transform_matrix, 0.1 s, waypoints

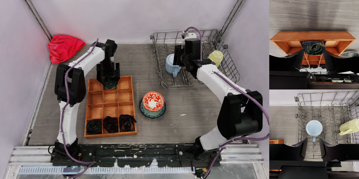R 452 -244 187, 83 1 -56, 1 -100 0, 44. L 390 144 62, 4 -1 -100, 7 -100 1, 72. Camera -114 -8 855, 50 1 -87, -1 -100 -2
right matrix: 0.560 0.006 0.829 0.452 0.004 -1.000 0.005 -0.244 0.829 0.000 -0.560 0.187; gripper: 0.044
left matrix: 0.997 0.068 0.043 0.390 0.068 -0.998 -0.005 0.144 0.043 0.008 -0.999 0.062; gripper: 0.072

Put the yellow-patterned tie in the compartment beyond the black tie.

right matrix: 0.570 0.011 0.822 0.451 0.005 -1.000 0.011 -0.244 0.822 -0.002 -0.570 0.187
left matrix: 0.995 0.075 0.063 0.392 0.075 -0.997 0.003 0.146 0.063 0.002 -0.998 0.068; gripper: 0.070
